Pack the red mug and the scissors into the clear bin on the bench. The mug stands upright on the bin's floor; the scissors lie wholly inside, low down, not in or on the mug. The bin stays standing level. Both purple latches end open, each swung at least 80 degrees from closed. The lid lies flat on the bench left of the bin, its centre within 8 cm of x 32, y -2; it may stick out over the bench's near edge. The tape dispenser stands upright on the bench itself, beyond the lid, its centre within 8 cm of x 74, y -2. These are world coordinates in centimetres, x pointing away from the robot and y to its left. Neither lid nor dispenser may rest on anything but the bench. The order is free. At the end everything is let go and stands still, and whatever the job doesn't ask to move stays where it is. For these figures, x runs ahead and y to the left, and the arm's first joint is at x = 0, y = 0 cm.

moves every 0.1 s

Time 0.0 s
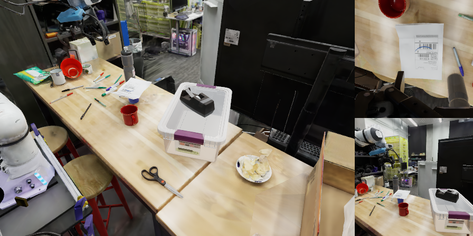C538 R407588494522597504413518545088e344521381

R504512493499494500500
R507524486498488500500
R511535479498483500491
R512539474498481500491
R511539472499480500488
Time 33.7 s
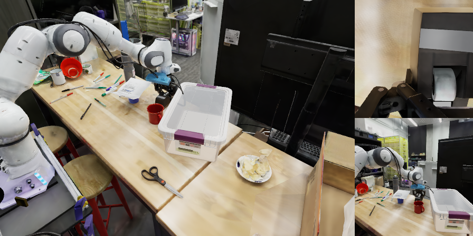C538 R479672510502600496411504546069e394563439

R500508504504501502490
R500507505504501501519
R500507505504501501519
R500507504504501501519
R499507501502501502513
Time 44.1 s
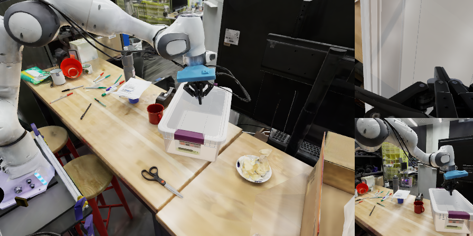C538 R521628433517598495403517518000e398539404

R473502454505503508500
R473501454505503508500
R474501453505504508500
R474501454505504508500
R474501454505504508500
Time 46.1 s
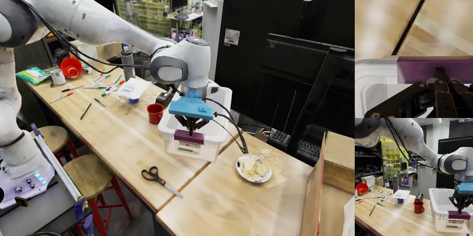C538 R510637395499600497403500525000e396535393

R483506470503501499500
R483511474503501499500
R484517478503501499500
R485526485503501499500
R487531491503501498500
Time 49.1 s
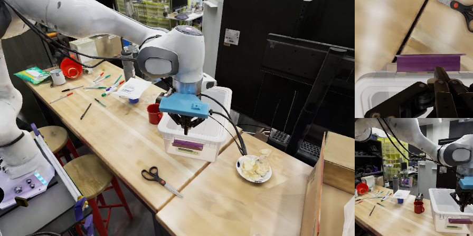C538 R505627386501600500403501525000e389530388

R498501514500500499514
R494502527499500498506
R491502539499500497510
R487501546499500497500
R485500545498500496511
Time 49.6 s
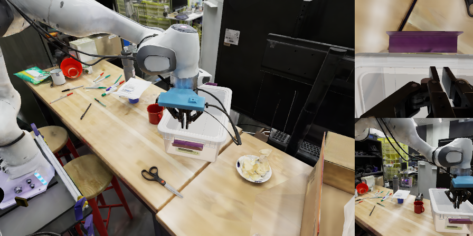C538 R504628397504600500403503525014e387529390

R485499543498500496506
R484499541498501496510
R485499540498501496506
R485499540497501496511
R486499540497500495506
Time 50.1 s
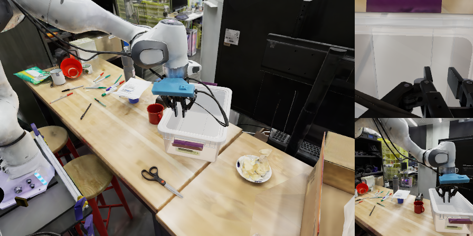C538 R499628415509600499403509525029e382527392

R486500540497500495510
R486500540498500496506
R486500540498500496513
R487499540497501496508
R488499540497501495512
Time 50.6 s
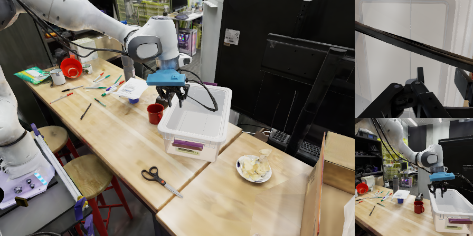C538 R495629432514599497404514524044e379527395

R489500540497501495506
R489500540498500495511
R489500540498500496507
R492508535498501496509
R496517531498501496500
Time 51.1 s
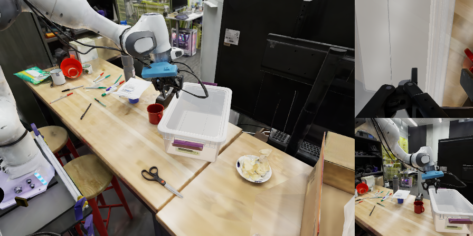C538 R490629447518598497405519523057e378527397

R503531518498501497500
R509540507
R510534500
R510522497498501500460
R508510496498501499460
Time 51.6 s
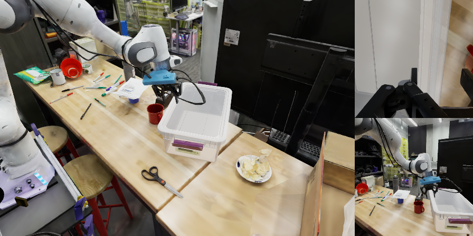C538 R490640452520598496405520523053e382529401

R508502496498501499460
R507499496498501499460
R506500497498501500461
R504501497498501500470
R504501498498501500471
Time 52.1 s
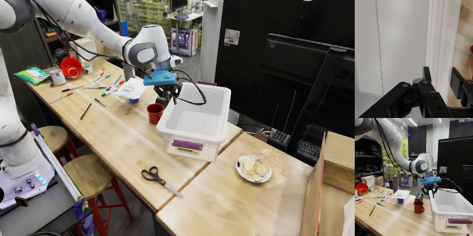C538 R491640452521598496405521523029e382529401

R504501498498500500471
R503501498
R503501499
R502501499
hold
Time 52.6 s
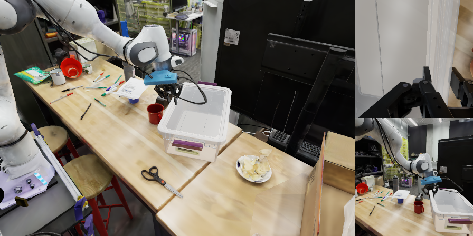C538 R492640451521598494405522523029e383530401

R500493500
R500485501
R499468501
R499452502
R498456502
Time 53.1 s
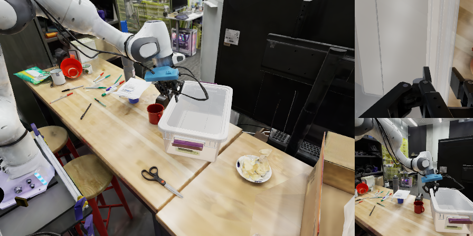C538 R493635451520598493405521524029e382529401

R497466502
R495479501
R494489500
R495492501
R495492501
R495492501
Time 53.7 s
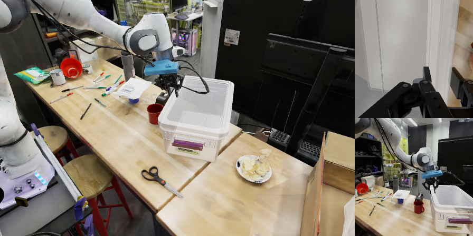C538 R493629451521598493405522524029e380528400

R495493500
R495495499
R496499499
R497501500
R498502500
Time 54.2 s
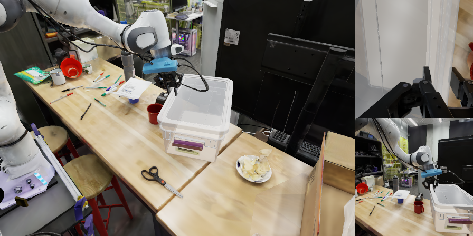C538 R492627451521598494405522523029e379527399

R499502501
R500501502
R501500502
R501500502
R501500502
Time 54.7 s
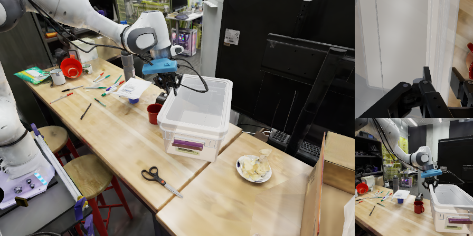C538 R491628451521598494405522523029e379527399

R502500502
R502500501
R502500501
R502500501
R502500501
R502500501
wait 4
R494500499500509500490
R487501498500517500490
R480501497500524500490
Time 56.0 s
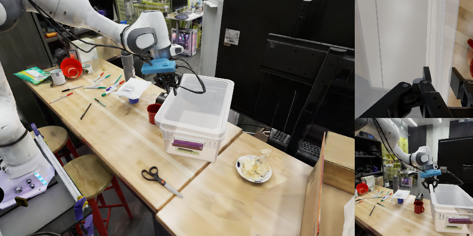C538 R491628452521598494407522528029e379527399

R474500495499527501490
R471499491498529501490
R471497488497530500490
R471497487497530500490
R470497486496530500490
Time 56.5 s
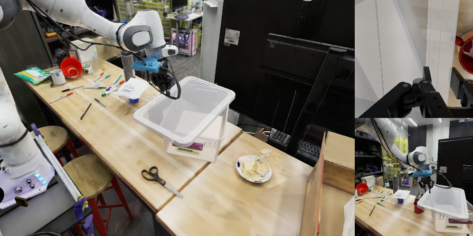C538 R482629452516598490423519561029e376526398

R470497486496530500490
R471497486496530500490
R471497486496530499490
R471498486496530499490
R471498485496530499490
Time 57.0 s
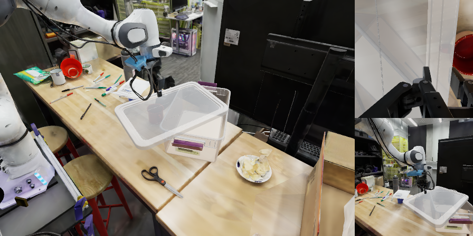C538 R474628451510598485449518584029e373525397

R470498486496530500490
R470497486496530500490
R469497487496530500490
R469497488496530500490
R468498489496530501490
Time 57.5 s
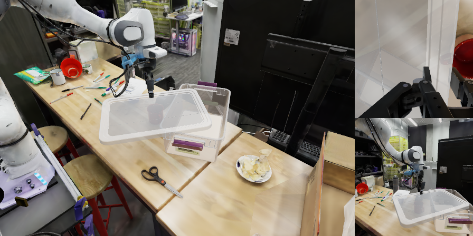C538 R466628449504598481482519596029e370524396

R467498489497530501490
R466498490497531501490
R466498490498531501490
R465498490498531501490
R465498490497531502490
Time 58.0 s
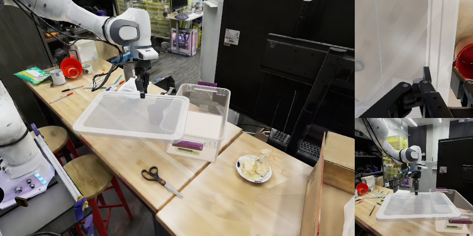C538 R458628448498598481514519597029e368523394

R465498490497530502490
R465498490497530502490
R465499490497530502490
R466500490497531502490
R467500490497531502490
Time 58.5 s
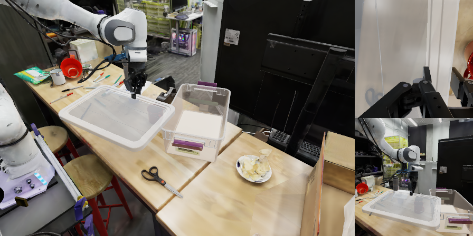C538 R449628447490598484550519585029e365522391

R469502490497531502490
R470504490497531502490
R471511490497526502490
R471517489497522502490
R476529490498515501490
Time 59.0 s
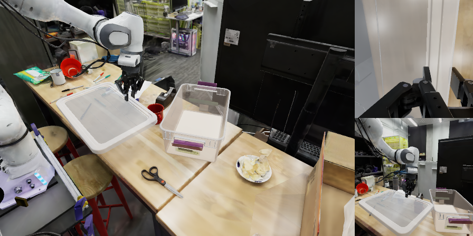C538 R442632447484598487573520566029e363522389

R481538492498510500490
R486545493498506500490
R489549494498505501490
R493551495498504501490
R494553495498504502490
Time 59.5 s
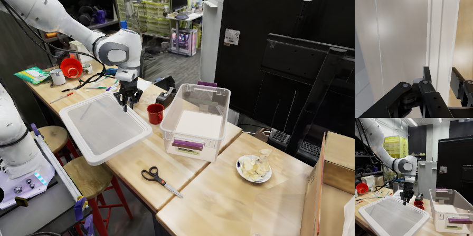C538 R439647446485598488576519563029e365522392

R495553495497503502490
R496553496497503502490
R496549496498503502490
R496544496498503502490
R495537496498503502490
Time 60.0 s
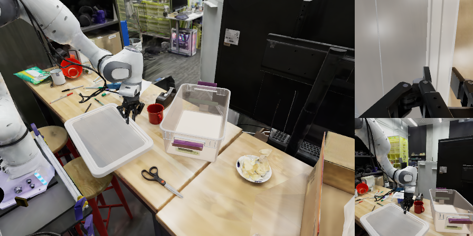C538 R439665445485598488576520562029e373525399

R495525496498503502490
R495520497498502502490
R494517497499502502490
R494516497499502502490
R494516497499502502490
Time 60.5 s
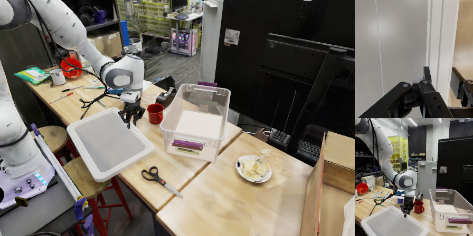C538 R439671446484598488576520562029e377528402

R494515496498502502490
R494515496498502502490
R494514496498502502490
R494514496
R494511496
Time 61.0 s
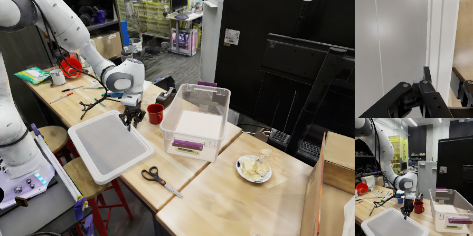C538 R439675445484598487576520562029e379529404

R494508497
R494506497499502502525
R494504497499502501525
R494504497499502501525
R494504497499502502517
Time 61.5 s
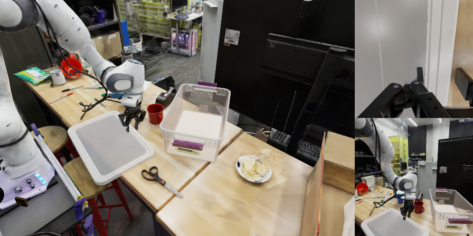C538 R439676445484598487576520561050e380529405

R494504497499502502509
R495504497
R497502497
R498501499
R498501498
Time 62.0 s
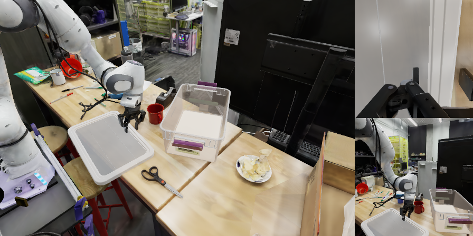C538 R438677445483598487577521560054e380529404

R498501498
R498501498
R498501498
R498501498
R498501498
R498501498
R498501498
R498501498
R498501498
R498501498
R498501498
R498481498
R498461498
R503439502
R508423507
R518428515501497498500
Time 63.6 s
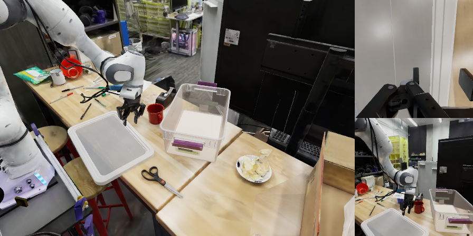C538 R438663446481597487577523560054e375526400

R524441520501495497500
R530463524500492498500
R535480527500490498500
R539492529499489499495
R542499530499489499495
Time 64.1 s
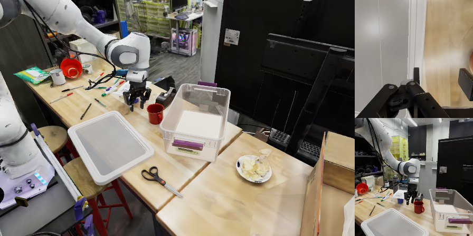C538 R448651455485598489574518565051e374526400

R544502532498489499494
R545502532498489499500
R546501533498489499500
R546500533498489499500
R546500533498489499500
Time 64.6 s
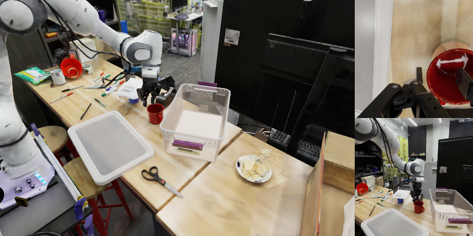C538 R461652467487599489568517572047e384533408

R545500533498489498500
R535500524498491499500
R529508519498492499495
R525513514498492499495
R521514511498493499500
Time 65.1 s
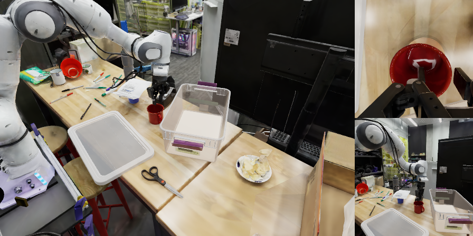C538 R470655474488599489563516576042e391539415

R516515507498494498500
R513514504498495498500
R510512502499495498500
R510509502499496497500
R510507502499496497500
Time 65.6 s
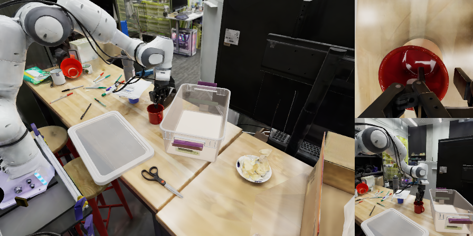C538 R471661475487598488562518577042e394543417

R509507501499496497500
R509507501500496497500
R509507501500496497500
R508504500500496497500
R508502500499496497500
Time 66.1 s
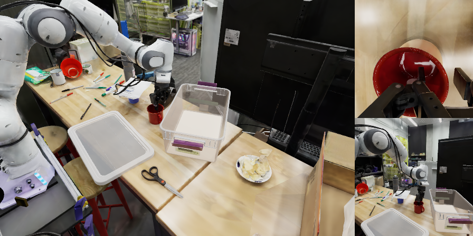C538 R471664475487598488562518577042e395544418

R507499500499496497500
R507498501500496497500
R507498501500496497500
R507498501500496497500
R506498500499497497500
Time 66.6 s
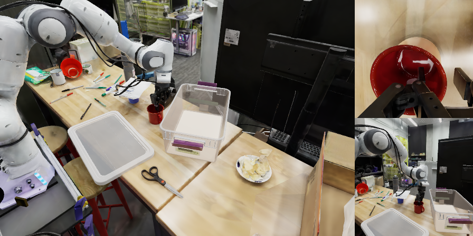C538 R472664475488599487560517578042e395544418

R504498500
R502499500
hold
hold
hold
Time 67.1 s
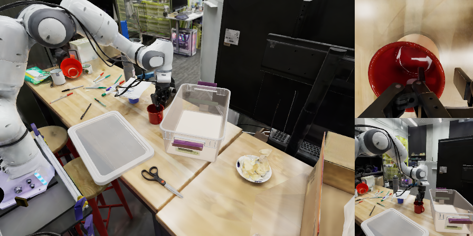C538 R473664475490599487559517579042e395544418

hold
hold
hold
hold
hold
hold
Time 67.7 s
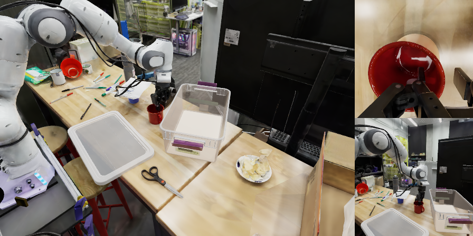C538 R473664475490599486559517579042e395544418

hold
hold
R499499501500500500460
R499499501500500500460
R500499500500500500461
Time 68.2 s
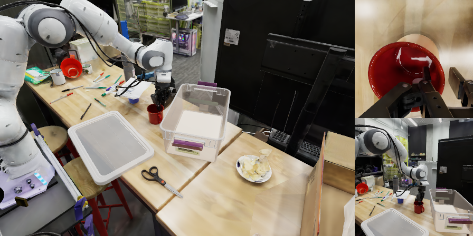C538 R473664475490599486559517579025e395544418

R500499500500500500470
R500499500500500500480
R500499500500500501489
R500499500500500501493
R500499500500500501493
R500499500500500501493
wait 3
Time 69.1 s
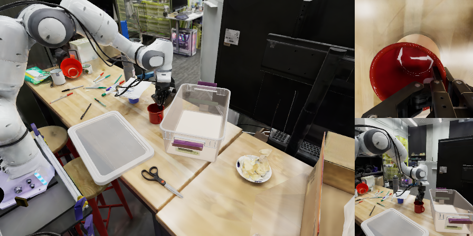C538 R473664475490599486559517579008e395544418

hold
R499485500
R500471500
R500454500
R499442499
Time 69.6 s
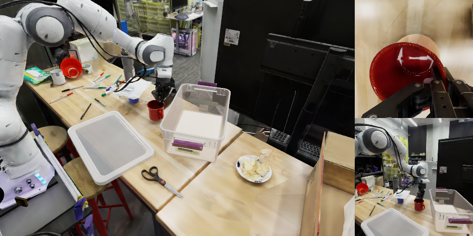C538 R474656476489598486559518578007e394543417

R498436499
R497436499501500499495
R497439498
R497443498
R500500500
